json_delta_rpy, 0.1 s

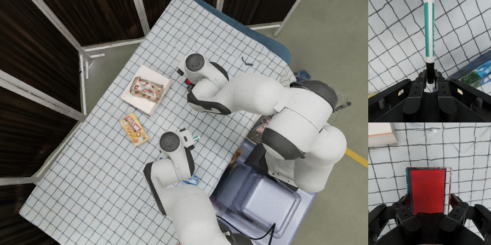R 520 -316 87, -1 -14 -99, -7 -99 14, 78. L 430 10 92, 0 0 -100, -88 48 0, 15. Camera 334 45 1283, 11 -13 -99, -81 -59 -1

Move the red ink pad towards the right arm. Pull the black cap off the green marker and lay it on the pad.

{"right": {"position": {"x": -16.9, "y": 14.3, "z": -1.2}, "rotation": {"roll": -0.8, "pitch": 0.1, "yaw": 0.7}, "grip": 0.65}, "left": {"position": {"x": -2.7, "y": 15.9, "z": 9.1}, "rotation": {"roll": -0.1, "pitch": 0.1, "yaw": 2.9}, "grip": 0.00}}
